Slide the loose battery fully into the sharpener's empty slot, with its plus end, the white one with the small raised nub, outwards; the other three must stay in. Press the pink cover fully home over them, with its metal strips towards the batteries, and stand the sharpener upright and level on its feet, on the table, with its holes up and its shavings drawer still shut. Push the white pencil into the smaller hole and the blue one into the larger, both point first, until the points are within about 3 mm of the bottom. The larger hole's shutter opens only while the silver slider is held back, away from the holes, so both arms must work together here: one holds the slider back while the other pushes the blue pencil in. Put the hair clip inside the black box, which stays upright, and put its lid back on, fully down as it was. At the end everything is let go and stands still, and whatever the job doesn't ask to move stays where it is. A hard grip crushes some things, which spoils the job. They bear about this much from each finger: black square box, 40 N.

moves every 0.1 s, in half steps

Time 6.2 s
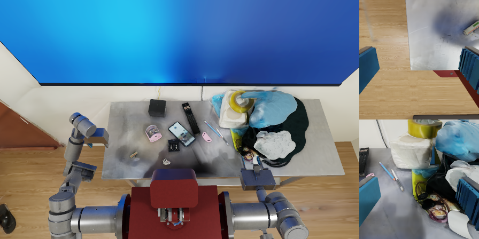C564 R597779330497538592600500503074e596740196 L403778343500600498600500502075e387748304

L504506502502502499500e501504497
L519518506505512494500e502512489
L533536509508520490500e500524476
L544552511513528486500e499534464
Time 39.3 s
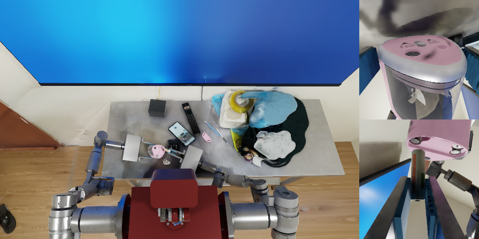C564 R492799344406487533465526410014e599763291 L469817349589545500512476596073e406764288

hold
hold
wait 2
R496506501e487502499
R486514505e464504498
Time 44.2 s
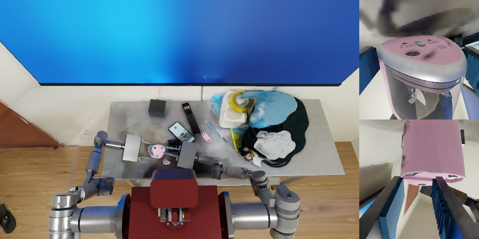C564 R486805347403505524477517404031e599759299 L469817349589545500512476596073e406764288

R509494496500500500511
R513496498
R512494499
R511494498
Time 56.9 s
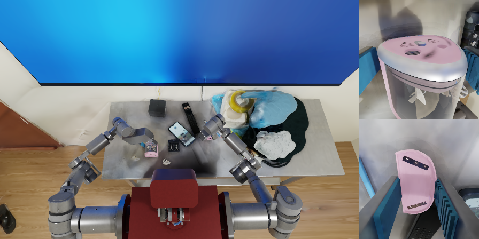C564 R548815375492599511420500440032e588747313 L464814358542591496591458502073e394745310

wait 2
L500504500
L500512500
L500512500
L499510498
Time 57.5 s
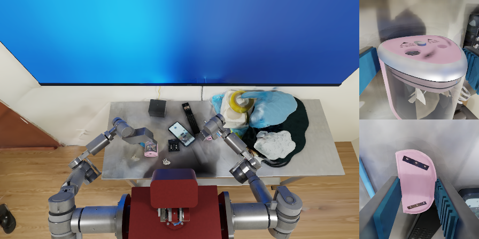C564 R548815375492599511420500440032e588747313 L464815358542591496591458502073e394745310

L500508500
L500506500
L502506499
L500506500
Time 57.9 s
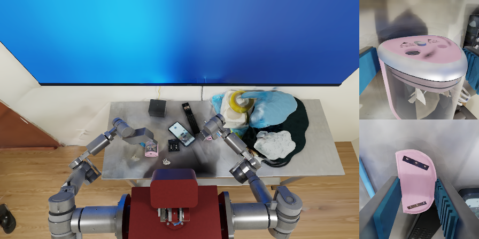C564 R548815375492599511420500440032e588747313 L464816359543590497590458503073e395745309

hold
hold
L500502500500500500514
hold
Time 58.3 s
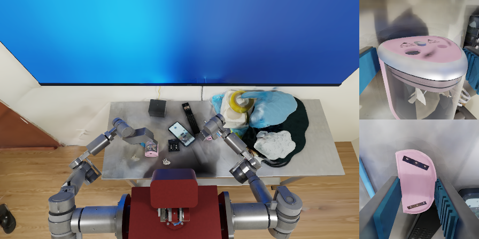C564 R548815375492599511420500440032e588747313 L465816359543590497590457503076e395745309

hold
hold
hold
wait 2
L494488499
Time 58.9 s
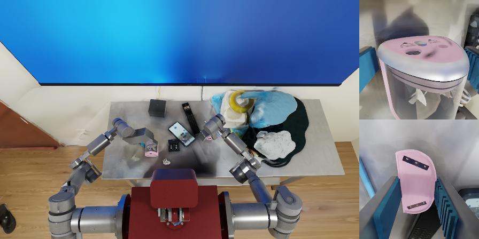C564 R548815375492599511420500440032e588747313 L465816358543590496590457503075e395745309

L490478500
L488476501
L489476502
L488476504
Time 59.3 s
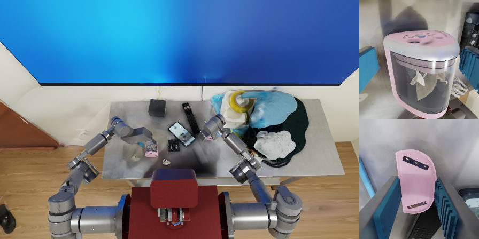C564 R548815375492599511420500440032e588747313 L463812358542590496591458502075e392744310

L488476501
L488476501
L488476501
L489476502
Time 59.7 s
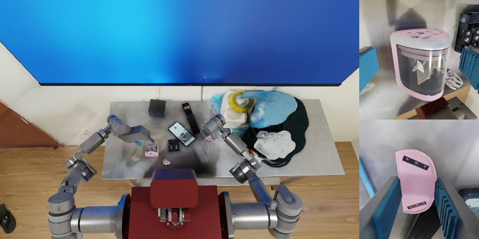C564 R548815375492599511420500440032e588747313 L460807358542590496591458503075e390743310

L494486502
L498496501
hold
hold
R482492478491510511500e505504497
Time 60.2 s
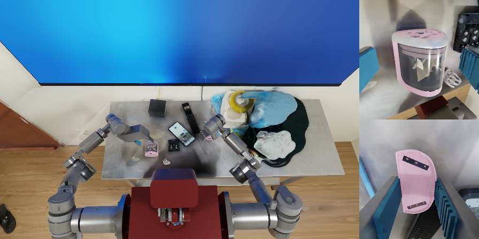C564 R547815374490599510419498441032e589748312 L460805358543590496591458503075e389742310

R444468429470532538500e515514490
R425440401454544553500e523520484
R445442421461532542500e518516488
R477472467484512519500e508506494
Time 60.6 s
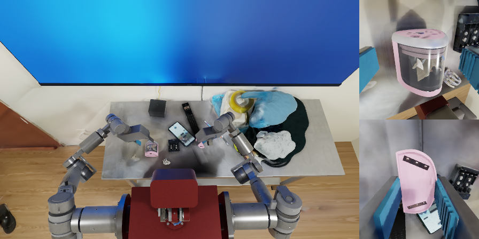C564 R536805359463592492414462466032e592750310 L460805358543590496590458503075e389742310

R495494493
hold
hold
hold
R489502491493504505500e498502497
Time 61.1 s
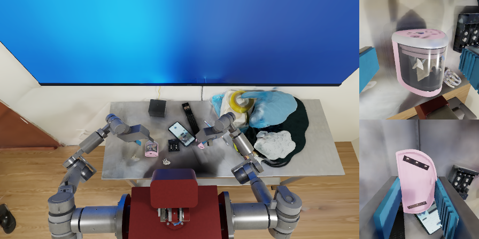C564 R535805358461592491414460468032e592751309 L460805358543590496590458503075e389742310

R459502465479514519500e495514486
R423496434460528537500e492530467
R394478413443542551500e488544450
R383454411427550560500e484550438
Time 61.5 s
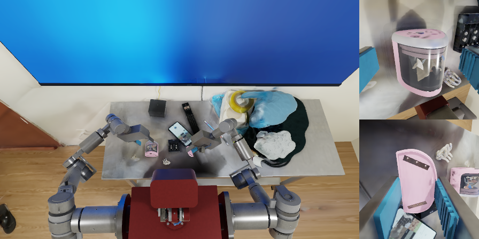C564 R518802344432569476428431507032e590758302 L460805358543590496590458503075e389742310

R389430424415554566500e481550430
R410410448406554568500e479546424
R442404477405550566500e478540423
R472410502411546561500e479534424
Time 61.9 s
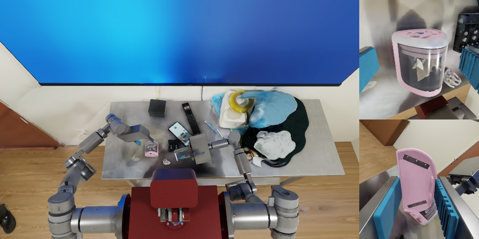C564 R501784335402510483480438576032e586767287 L460805358543590496590458503075e389742310

R498428518423538553500e482526432
R514450524441526541500e486516449
R514472517465516524500e492508471
R505490507487506509500e498504487
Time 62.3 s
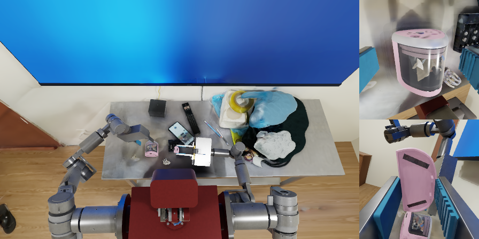C564 R503775338402482501507468595032e584770277 L460805358543590496590458503075e389742310

hold
hold
hold
hold
L500500500502498499500e497504495
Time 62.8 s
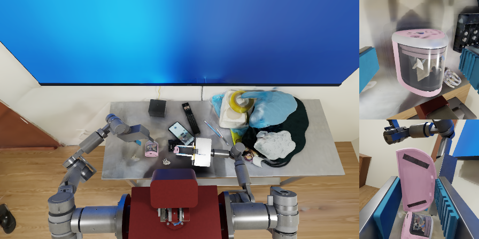C564 R503775338402482502507469595032e584770277 L460805358543590496590457503075e389742310

L499496498505496494500e484510484
L498488497509496489500e470518470
L494482495514492485500e458524456
L492472491519490482500e450528445
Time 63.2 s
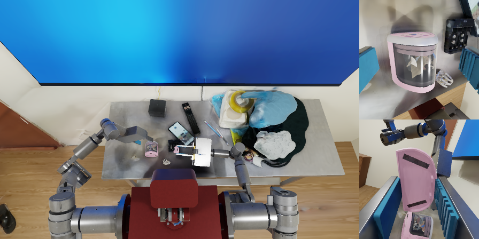C564 R503775338402482502507469595032e584770277 L459801358551586506586449502075e382746303

L489462488521490481500e444524437
L488452482521492481500e444518437
L489444476521494481500e446512435
L491440472520494484500e451506439
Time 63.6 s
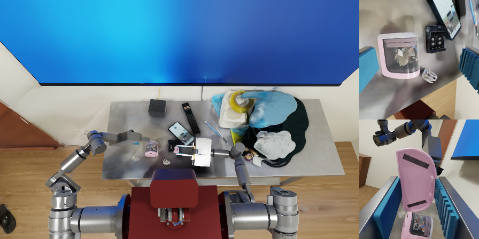C564 R503775338402482502507469595032e584770277 L458790354562575522578437497075e371749290

L492444471517496486500e459500448
L496456473512500489500e470498460
L499472484507500493500e482498478
L498490494e493498490
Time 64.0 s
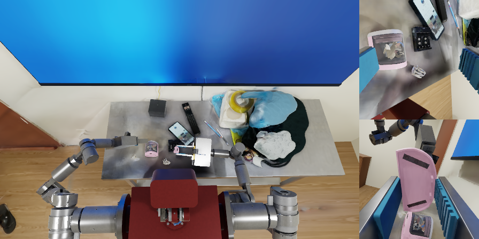C564 R503775338402482502507469595032e584770277 L457782350567569528573432493075e365749283

hold
hold
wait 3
L506502501e504504499
L519508506504496495500e513516491
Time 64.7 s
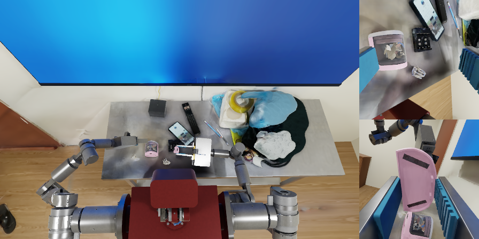C564 R503775338402482502507469595032e584770277 L457782351567568530573432493075e366750282

L537514511508492487500e522532475
L552520508512492482500e533544463
L563520507515490480500e544554450
L570518503517488476500e552558438
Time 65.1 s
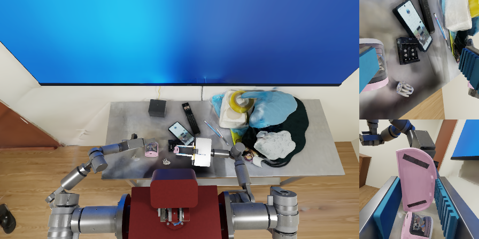C564 R503775338402482502507469595032e584770277 L469786353573555541563423490075e373759273

L571510494521486474500e557556424
L572500484522486472500e562550414
L568486475522486472500e565542407
L562474467523486474500e567532403
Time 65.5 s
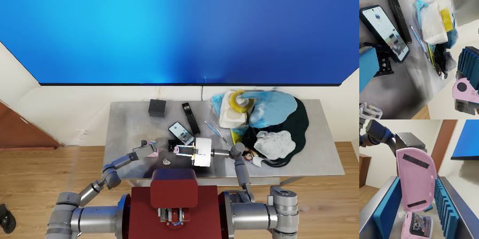C564 R503775338402482502507469595032e584770277 L484784350576531556548414482075e386769256

L555466460525486476500e565522404
L548458457524488479500e561512409
L539454458522490482500e555504421
L530458462517492486500e545498435
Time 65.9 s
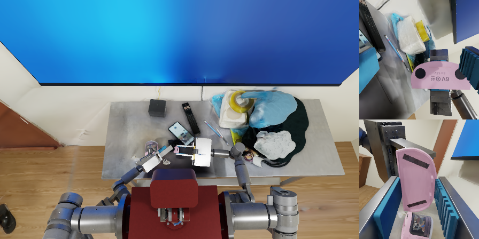C564 R503775338402482502507469595032e584770277 L493775341575510566537412470075e398772238

L520468469512494489500e532496451
L512480482508496494500e520496472
L505492494e508498490
hold
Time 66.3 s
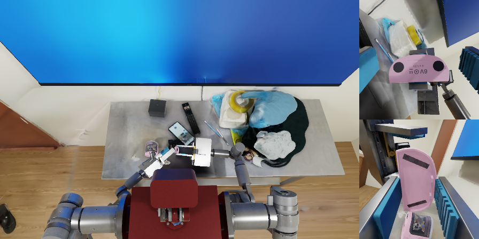C564 R503775338402482502507469595032e584770277 L496772338573504568535413467075e402771233

hold
hold
hold
L507502507499498498500
L515502511498498497500
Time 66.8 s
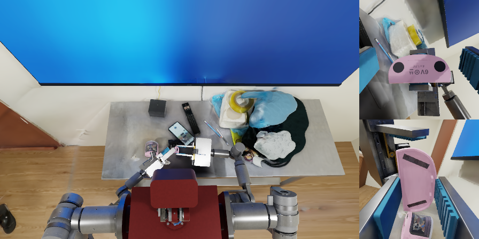C564 R503775338402482502507469595032e584770277 L497772338573504568535412468075e404771233

L515502511
L512502511498498497500
L514500513
L512500511
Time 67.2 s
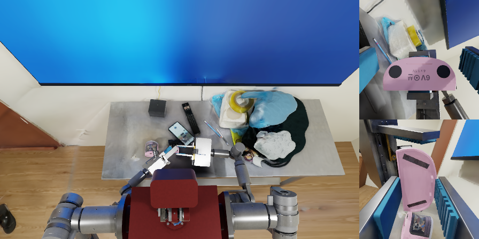C564 R503775338402482502507469595032e584770277 L500773341572503569534411469075e408772234

L508500509499498498500
L507500507
L510500508
L510500508
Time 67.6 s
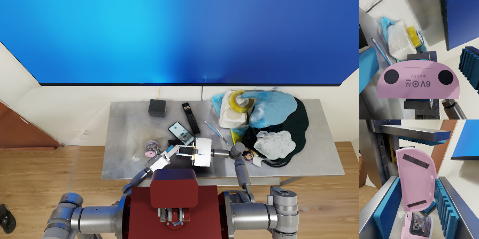C564 R503775338402482502507469595032e584770277 L502773342572503570533410470075e411772235

L505500504
L501502497
L501502494
L500502493
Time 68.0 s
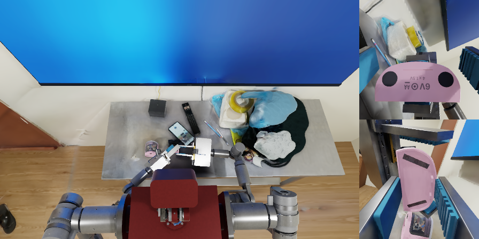C564 R503775338402482502507469595032e584770277 L502773342572503570533410470075e411772235

L500504493
L500504493
L500502493
L499502496
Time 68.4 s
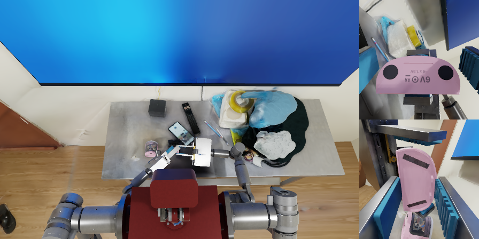C564 R503775338402482502507469595032e584770277 L502773341572503570533410470075e411772233

L499502496
L499500496
L499500496
L499502496
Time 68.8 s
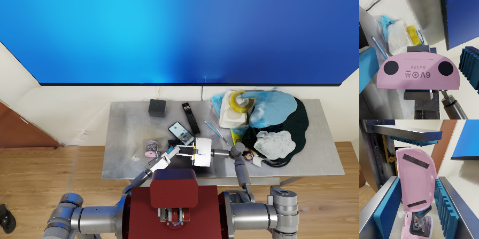C564 R503775338402482502507469595032e584770277 L502773340572503570533410470075e411772232

L499502496
L499502496
L499502496
L499502496
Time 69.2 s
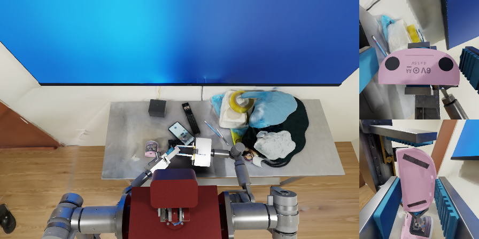C564 R503775338402482502507469595032e584770277 L502774339572503570533410470075e411772232

L501500494
L499500496
L501502497
hold
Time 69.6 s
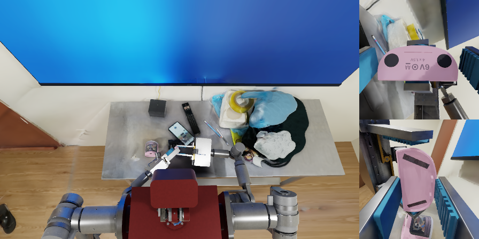C564 R503775338402482502507469595032e584770277 L502774338572503570533410470075e411771231

hold
L500500500500500500495
L500500500500500500495
L500500500500500500493
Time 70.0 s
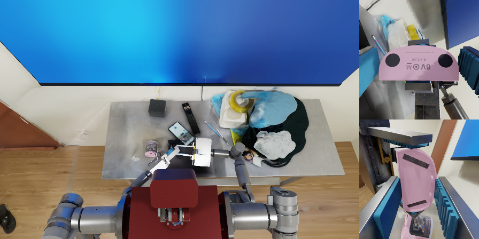C564 R503775338402482502507469595032e584770277 L502774338572503570533410470071e411771231

L500500500500500500493
L500500500500500500493
L500500500500500500495
L500500500500500500495
